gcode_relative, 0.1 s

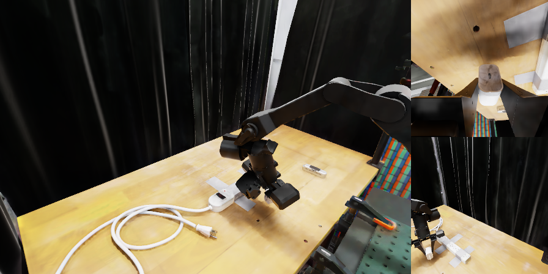R 394 3 66, -15 -39 -91, 94 -35 0, 22. Camera 150 508 513, 65 -61 -45, -67 -74 3

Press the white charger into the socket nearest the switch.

G91 G1 X7.2 Y-2.0 Z3.5 A2.2 B-5.2 C-4.3 S11.4
